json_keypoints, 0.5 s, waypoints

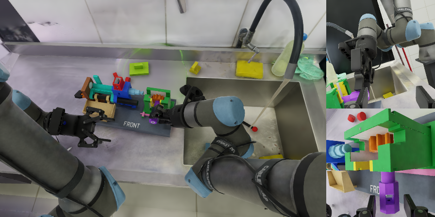R 394 88 348, 24 67 -70, -8 -70 -71, 43. L 323 236 384, -8 -100 5, -96 6 -27, 67. Camera 73 10 1020, 47 8 -88, 9 -100 -4
{"right": {"points": [365.7, 7.5, 432.3, 396.8, 110.5, 370.5, 391.7, 66.4, 326.2]}, "left": {"points": [332.7, 355.2, 377.4, 281.5, 238.4, 372.1, 364.9, 233.0, 395.1]}}

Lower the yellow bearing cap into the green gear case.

{"right": {"points": [349.0, -17.8, 542.8, 394.1, 68.6, 465.9, 383.3, 18.6, 429.2]}, "left": {"points": [332.6, 355.2, 377.5, 281.5, 238.4, 372.1, 364.7, 233.0, 395.1]}}
